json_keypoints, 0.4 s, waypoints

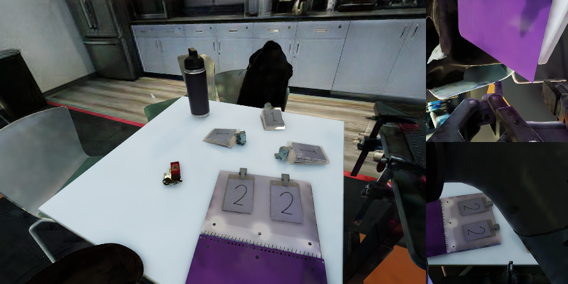R 259 489 35, 79 26 -55, -51 -21 -83, 50. Camera 403 541 467, 37 -70 -61, -91 -42 -7
{"arm": {"points": [163.4, 458.4, 101.2, 276.6, 496.4, 64.4, 240.8, 481.9, 5.9]}}

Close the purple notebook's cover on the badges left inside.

{"arm": {"points": [166.7, 459.9, 94.5, 280.1, 498.1, 58.3, 244.5, 483.7, -0.4]}}
